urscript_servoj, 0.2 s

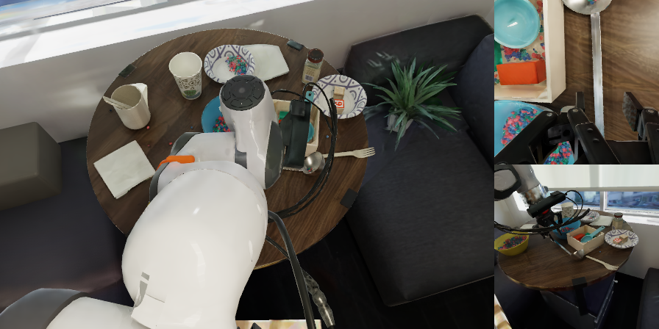R joints 7 -12 -25 -148 -20 150 -83, 461 -154 82, 18 -16 -97, -97 15 -20, 43. Camera 51 -113 861, 45 1 -89, 1 -100 0
servoj([0.1247, -0.2035, -0.4381, -2.5870, -0.3458, 2.6204, -1.4484])
rq_move(130)

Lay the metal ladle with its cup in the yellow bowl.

servoj([0.0992, -0.2264, -0.4619, -2.6139, -0.4086, 2.6893, -1.5194])
rq_move(129)
